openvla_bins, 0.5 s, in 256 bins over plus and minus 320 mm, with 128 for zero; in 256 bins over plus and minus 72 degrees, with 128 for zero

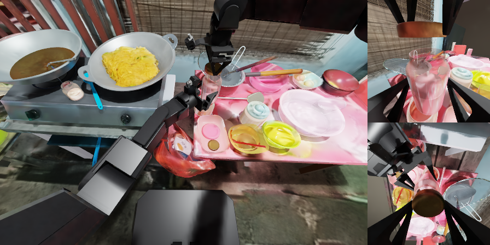R 107 -200 497, -2 51 86, -10 -86 51, 62. L 102 -140 570, 77 -55 34, 64 66 -39, 76. Base. Camera 491, 1 -51 -86

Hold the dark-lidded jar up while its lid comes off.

128 129 128 128 129 129 103 121 133 121 129 128 129 140 128 128 128
